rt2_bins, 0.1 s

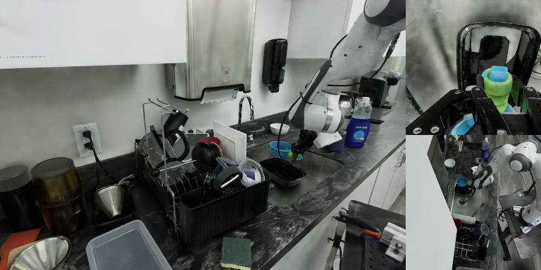R 411 -467 167, 25 -22 -94, 46 88 -8, 36. Camera 244 552 622, 55 -76 -35, -81 -58 -1

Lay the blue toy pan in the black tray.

0 130 128 121 129 131 127 254
